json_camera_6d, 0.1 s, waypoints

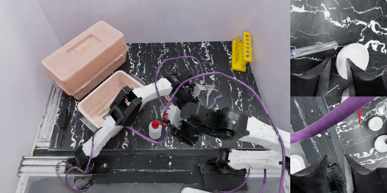R 136 150 754, -51 24 83, 35 -82 46, 29. L 224 82 1007, 64 59 49, 14 54 -83, 29. Camera 941, -3 -50 -86
{"right": {"position": [0.136, 0.150, 0.754], "rotation": [-0.789, -0.519, -0.330, 0.348, -0.819, 0.456], "gripper": 0.029}, "left": {"position": [0.224, 0.082, 1.007], "rotation": [0.754, -0.600, -0.266, 0.135, 0.539, -0.832], "gripper": 0.029}}

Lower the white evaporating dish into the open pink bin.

{"right": {"position": [0.135, 0.150, 0.753], "rotation": [-0.786, -0.527, -0.323, 0.353, -0.812, 0.464], "gripper": 0.030}, "left": {"position": [0.225, 0.083, 1.007], "rotation": [0.753, -0.601, -0.268, 0.134, 0.539, -0.832], "gripper": 0.028}}
